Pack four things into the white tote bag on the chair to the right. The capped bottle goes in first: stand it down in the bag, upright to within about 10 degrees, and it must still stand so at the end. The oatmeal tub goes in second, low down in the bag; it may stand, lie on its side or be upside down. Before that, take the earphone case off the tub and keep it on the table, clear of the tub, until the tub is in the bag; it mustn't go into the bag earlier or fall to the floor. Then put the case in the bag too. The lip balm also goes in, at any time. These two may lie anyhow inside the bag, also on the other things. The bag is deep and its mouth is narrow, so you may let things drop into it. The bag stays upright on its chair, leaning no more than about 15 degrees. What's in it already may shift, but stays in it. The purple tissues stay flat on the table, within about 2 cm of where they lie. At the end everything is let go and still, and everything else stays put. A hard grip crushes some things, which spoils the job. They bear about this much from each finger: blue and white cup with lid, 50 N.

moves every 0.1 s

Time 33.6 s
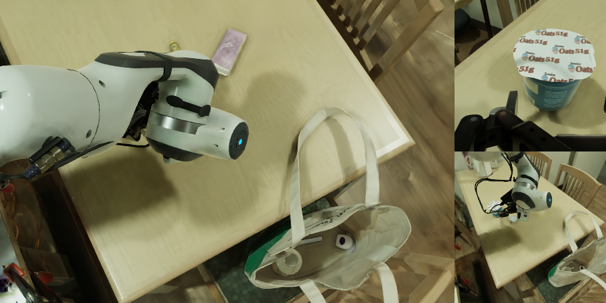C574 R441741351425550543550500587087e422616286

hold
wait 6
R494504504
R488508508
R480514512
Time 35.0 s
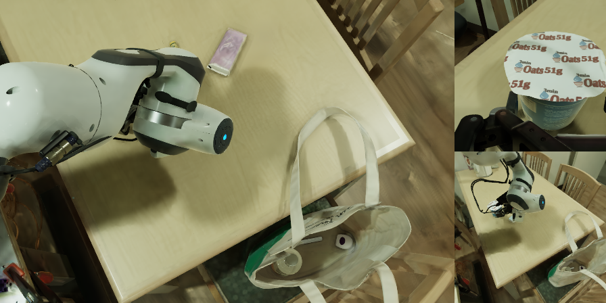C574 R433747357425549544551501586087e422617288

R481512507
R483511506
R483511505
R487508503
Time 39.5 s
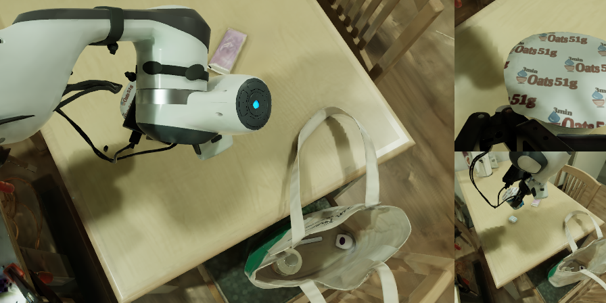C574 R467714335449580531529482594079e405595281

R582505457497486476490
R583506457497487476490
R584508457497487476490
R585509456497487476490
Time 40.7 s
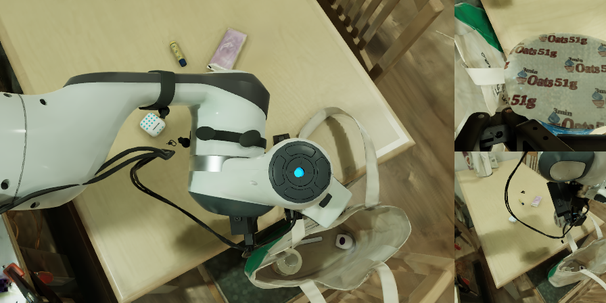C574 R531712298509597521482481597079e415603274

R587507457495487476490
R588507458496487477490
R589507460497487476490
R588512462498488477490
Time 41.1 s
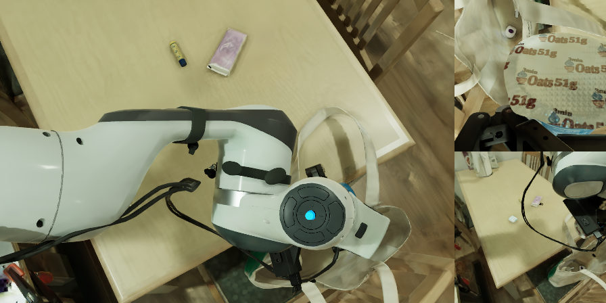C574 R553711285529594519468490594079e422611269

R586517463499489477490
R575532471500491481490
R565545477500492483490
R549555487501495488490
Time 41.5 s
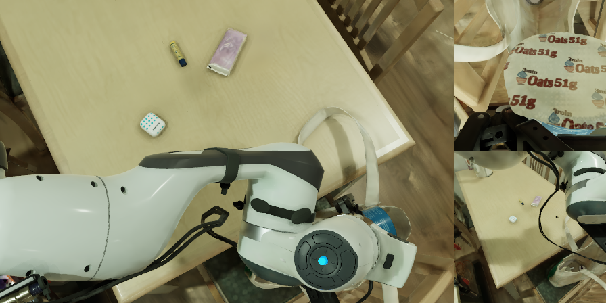C574 R569718275542588521458499591079e429625264

R538559494502497491490
R528558499502498494490
R523554501502499495490
R520552501502499495490
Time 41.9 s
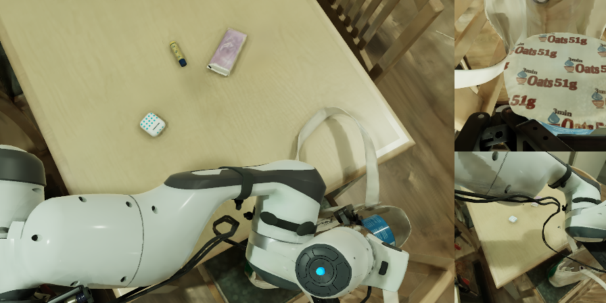C574 R573735275544587522457500590079e434639263

R518551500502499495490
R515547503502499495490
R512544506501500496490
R510534510501500496490
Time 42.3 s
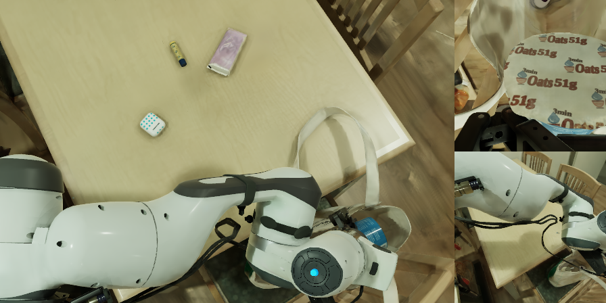C574 R574748276544587522456499590079e436650263

R508525514501500496490
R508515512501500496490
R508508508501500496490
R509505503501500497490
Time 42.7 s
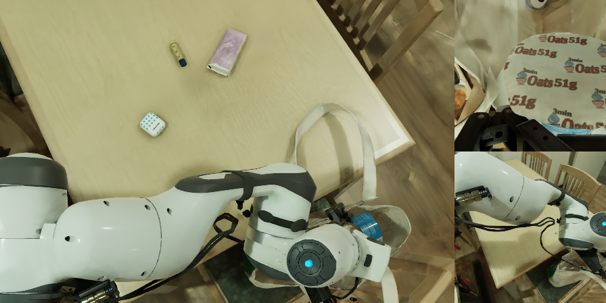C574 R574752279545586522456500590079e436653264

R508505500501501497490
R508505500501501497490
R508506500
R507505500
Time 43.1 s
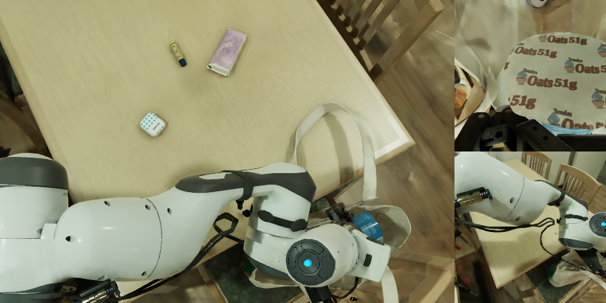C574 R574752279546586522456500590079e436654265

R507504500
R506501499
R504498499
R503497499
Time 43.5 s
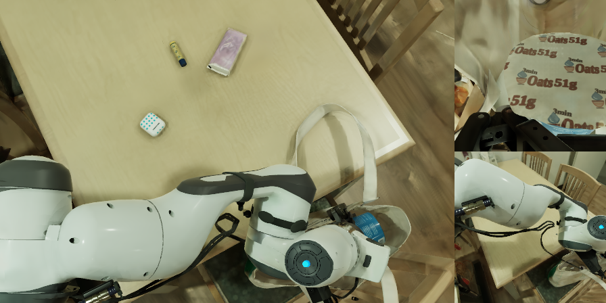C574 R576754279548585523457500590079e436657265

R501496499
R499498500
R498500500
R497501500
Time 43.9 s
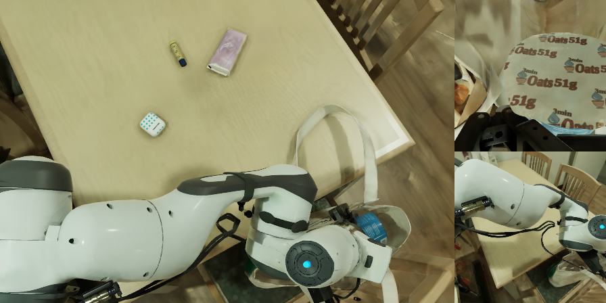C574 R576753279548585523457500590079e436657265

R497501500
R497501500
R497501500
R497501500
R497501500
R497501500
R497500500500499501514
R497500500500499501508
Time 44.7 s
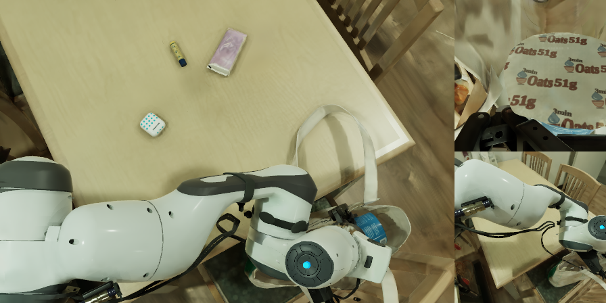C574 R576753279548585523457500590080e436657264

R498499500500499501508
R498498500500500501506
R498490499
R497481497
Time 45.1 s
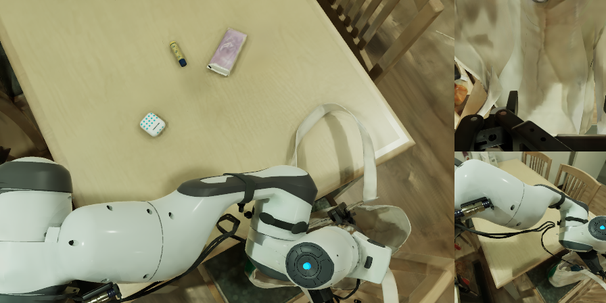C574 R576753279548585523456500590087e436656264

R495461493499500503500
R492445489499500504500
R481434491498503506500
R471430493498506508500
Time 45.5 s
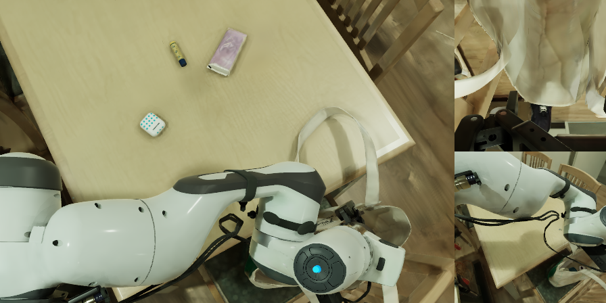C574 R577738277547585523456500590087e435645264

R451446505498511511500
R436462516499516512500
R423482528499520513500
R416494534499522512500
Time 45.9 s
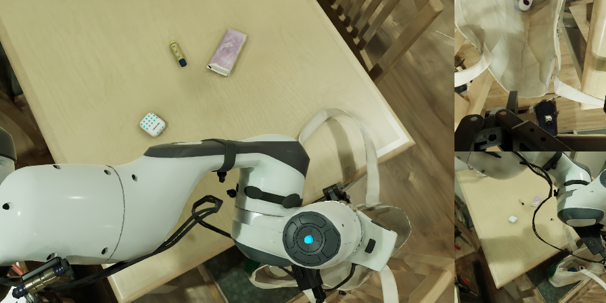C574 R562727284539590519466495594087e429624268

R415499535498524511500
R416500534499525510500
R419497532499526509500
R422494531499526508500
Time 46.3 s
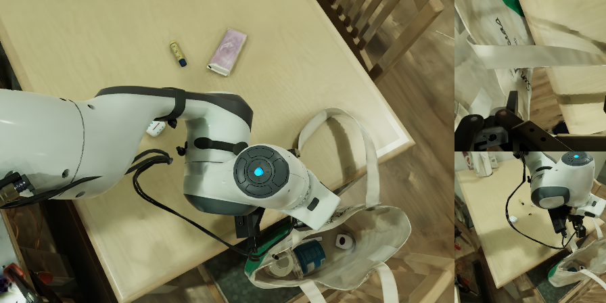C574 R538730298530595511488492599087e419609281

R424492531499525507500
R426492532500525506500
R427492533500524506500
R429492533499524506500
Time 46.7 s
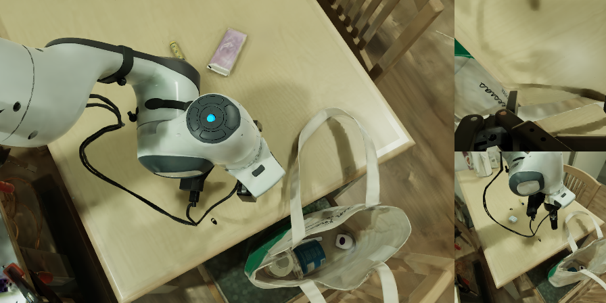C574 R515731310521598506511492599087e407600290

R430491533499524507500
R430491533499523507500
R431490534499523508500
R432490533499523508500
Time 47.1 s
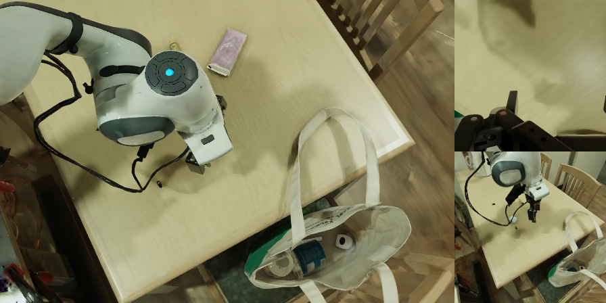C574 R492732323512599502533494594087e397594296

R433490533499523507500
R434490534499523507500
R438498532499521506500
R442506531500520505500
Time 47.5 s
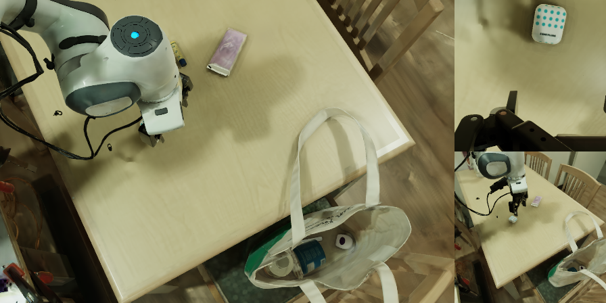C574 R470733335502600500552499586087e388591299

R455517524500515502500
R466525519500512501500
R482525514501509499500
R495524510501507497500
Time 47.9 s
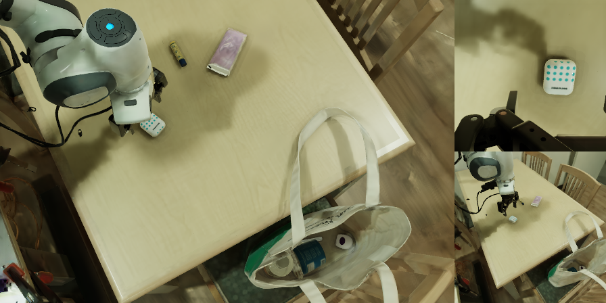C574 R455740340496600499558503581087e386590302

R506517507501505496500
R512511506501505495500
R515505505501505495500
R515502505501505496500
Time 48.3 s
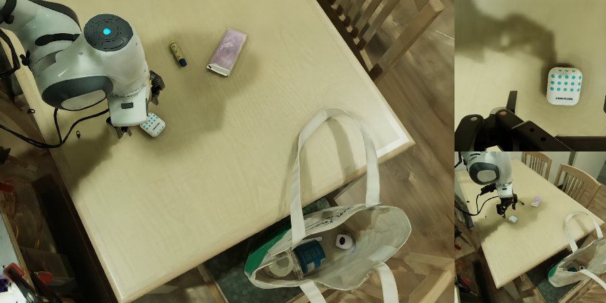C574 R454743340496600499559503581087e387592304

R515500506501504496500
R515500506501504496500
R514501505501504496500
R511501504500503497500
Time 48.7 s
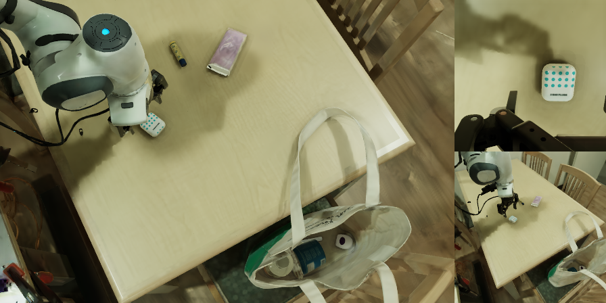C574 R456743341499600500561500579087e387592304

R508502503
R505501502
R503501501
hold
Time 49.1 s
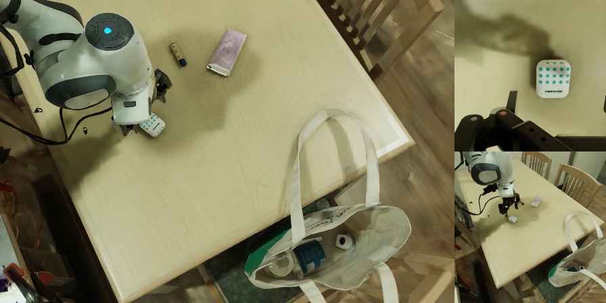C574 R458744342500600500562500578087e387593305

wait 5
R498499500
R498499500
R498499500
hold
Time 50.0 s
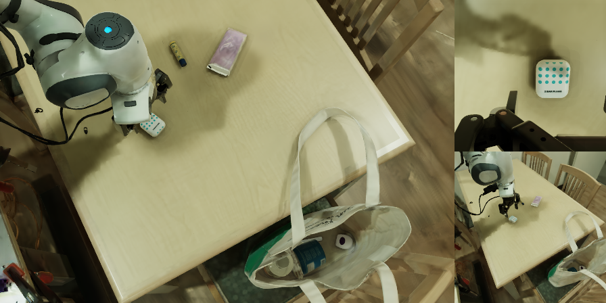C574 R458744342501600500562500578087e387593305

R499507500500500501488
R499515500500500501488
R499528500500500501489
R500539501
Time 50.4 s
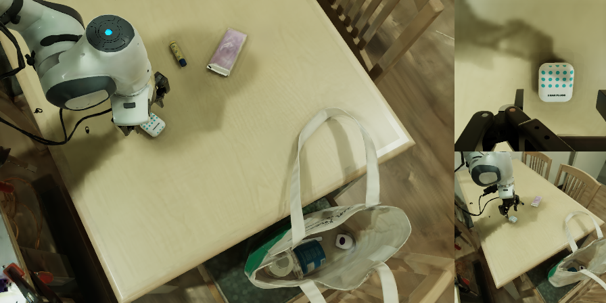C574 R457747341500600499563501578075e388595307

R503541501
R505538501
R507527501
R507515503
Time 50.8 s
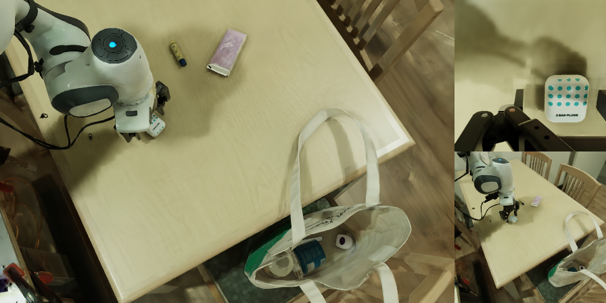C574 R456756341500600498563502577075e392600311

R507506503
R506502504
R505501503
R504501502
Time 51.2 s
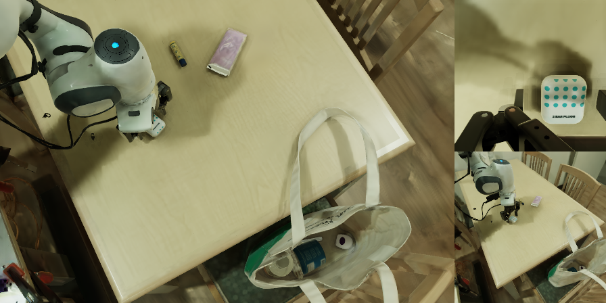C574 R457757341500600499563501578075e393601312

R503502501
R502502501
hold
hold
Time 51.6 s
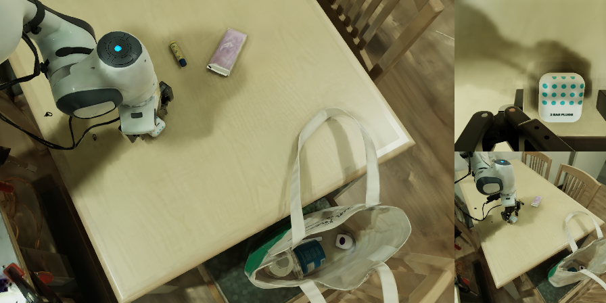C574 R458757342499600500562500578075e394601311

hold
hold
hold
hold
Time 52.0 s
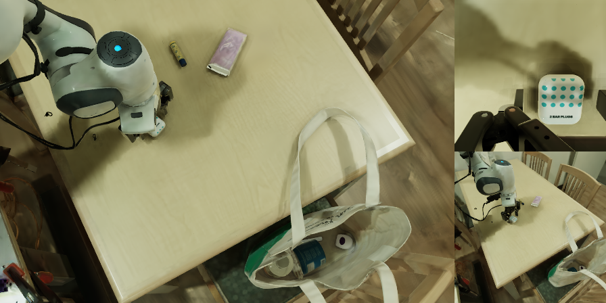C574 R458757342500600500562500578075e394602311

R500499500500500500460
R500499500500500500460
R500499499500500500460
R500499499500500500460
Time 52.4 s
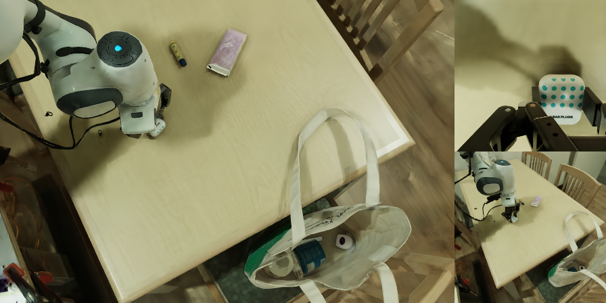C574 R458757342500600500562500578045e394602311

R500490499500500500460
R499482499500500500460
R500462499500500500460
R499442498500500500460
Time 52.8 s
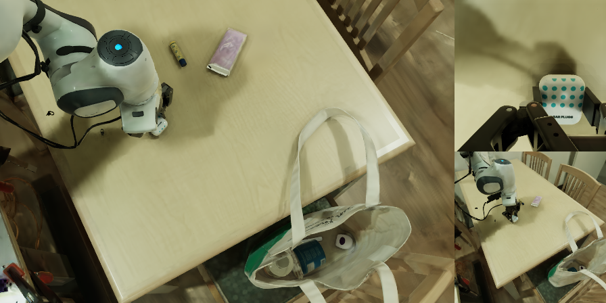C574 R460755342501600500562499578044e393600310

R503421494499498500490
R507408488499497499490
R519413475498494497490
R530425464498492495490
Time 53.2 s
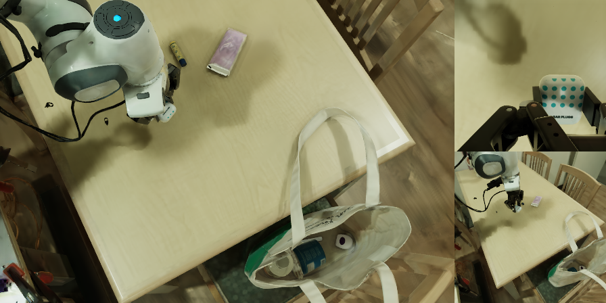C574 R468733342505600501558496581044e386591302

R541450454496490494490
R550471449495487493490
R558486448494485492490
R566493450494484490490
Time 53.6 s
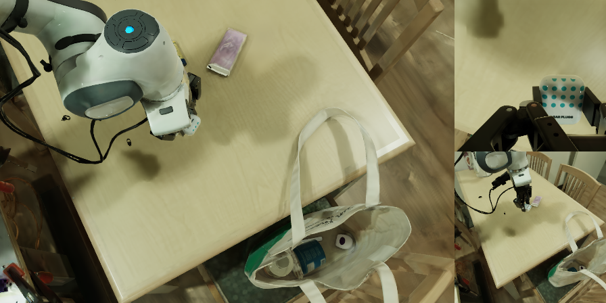C574 R483723329513599501548493588044e387588295

R573497452494484489490
R576500454494484489490
R577502457494484489490
R578503459495484489490
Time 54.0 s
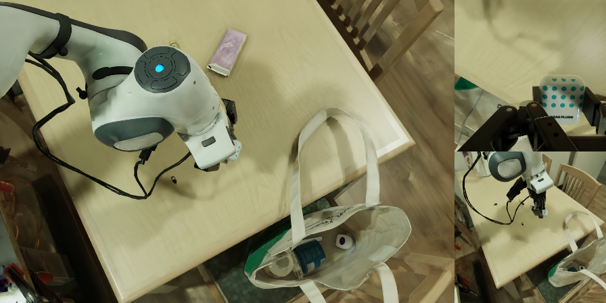C574 R505721314525597500532492594044e395592294

R578503461495484489490
R578502462496484489490
R579501462497485489490
R580500463497485489490
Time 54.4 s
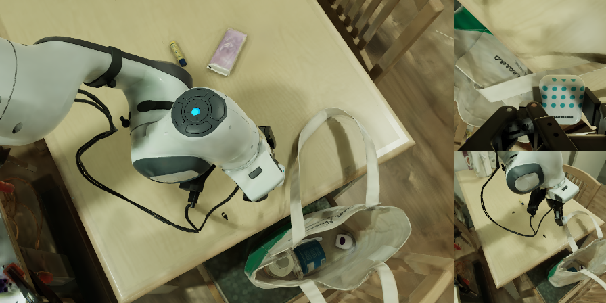C574 R527722301536593500515494599044e407599289

R581500462498485489490
R581500463498485489490
R582500463498485489490
R583499463498485489490
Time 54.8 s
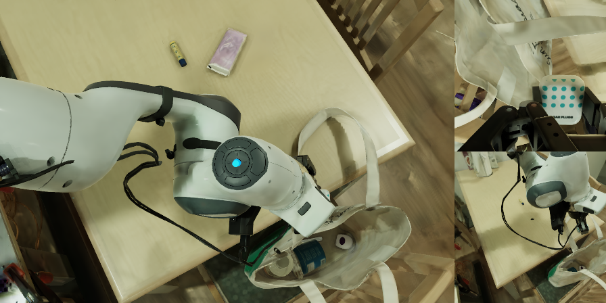C574 R548721289545589504499496600044e419609280

R583502465498485489490
R583505467499485488490
R575520473499487490490
R567534479499489492490
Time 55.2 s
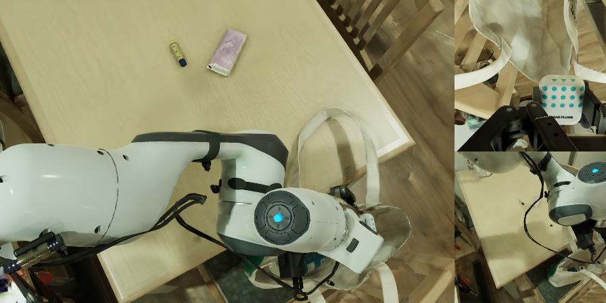C574 R568724277553584509485499599044e429624270

R551547489500493494490
R540554498500495496490
R529554505500497498490
R523549507500497498490
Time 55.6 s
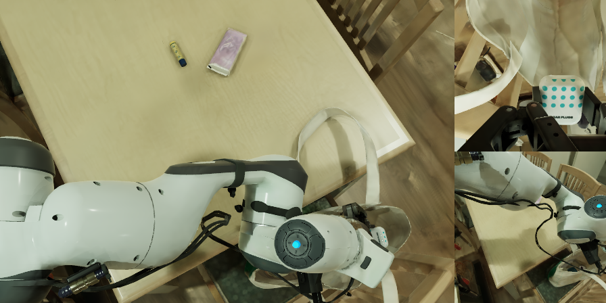C574 R577741274555583511481499598044e435644267

R519537507
R515527506
R512513506
R510502506
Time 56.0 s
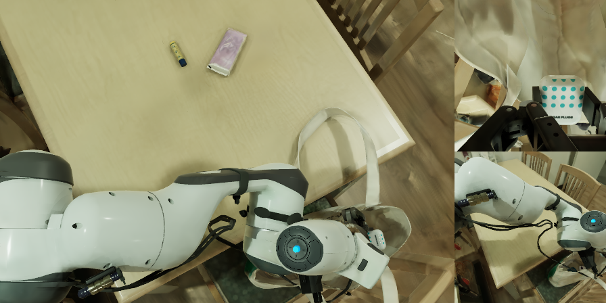C574 R580751275556582512481499598044e436657267

R508496506
R506494506
R504494507
R503496506
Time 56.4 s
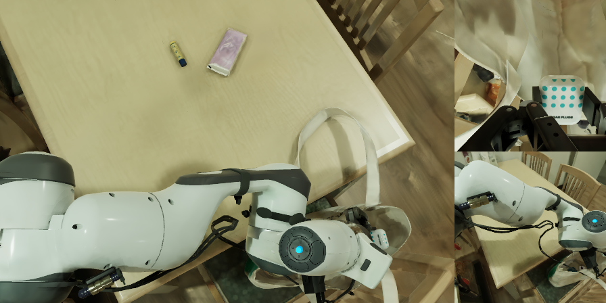C574 R581750275556582512480499598044e436659267

R502498505
R501499503
R501501501
hold
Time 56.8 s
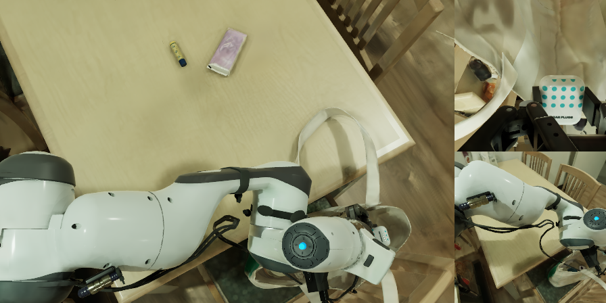C574 R582750276556582512478500598044e436660267

hold
hold
R500499500500502500514
R500499500500501500512
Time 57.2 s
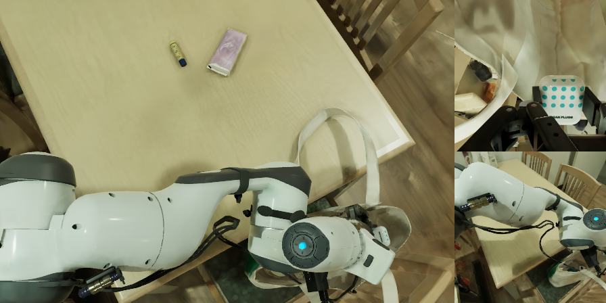C574 R582750276556582512479500598045e436661267

R500499500500501500512
R499499499500500500510
R497491498
R495483498
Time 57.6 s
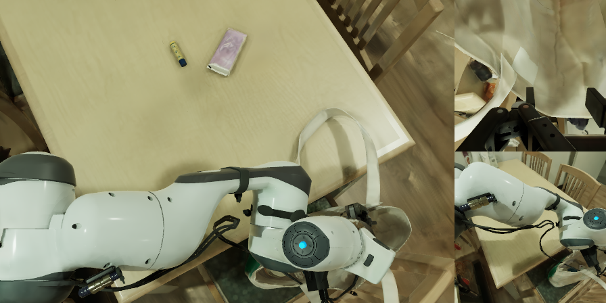C574 R582749276556582512479500598056e436659267

R491464497
R485448496
R473436500498497502500
R460430505497494504500
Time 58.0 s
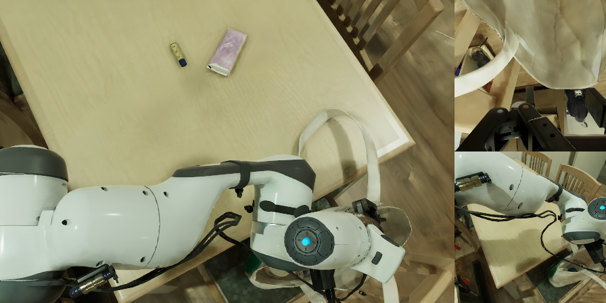C574 R583736277558581512479501598056e435649267

R445442519495488506500
R434457531493482507500
R425479544491477507500
R421495550490474508500
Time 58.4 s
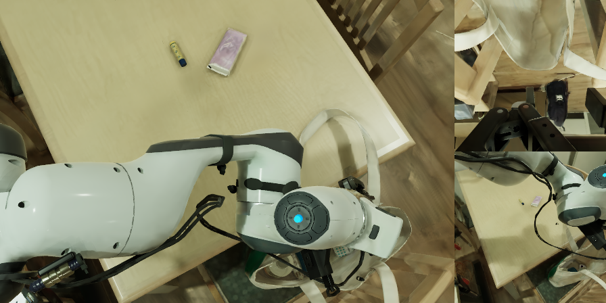C574 R572723287553584516464505593056e431629268

R421503552490472507500
R424505551489472506500
R426503550489472505500
R428501550489472505500
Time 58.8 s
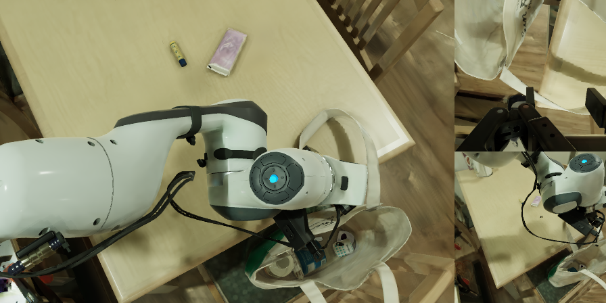C574 R556726304543588520440510580056e426618270

R428499550489472505500
R428499550489471505500
R427499549489471506500
R427499548489471506500
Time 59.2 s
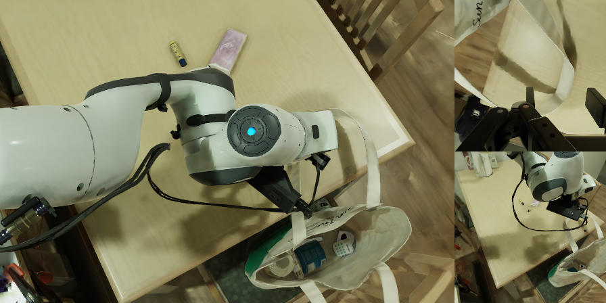C574 R540727322534592522421514560056e422612275

R428499547489472506500
R429499547488472506500
R429499546488471506500
R430499546489471506500
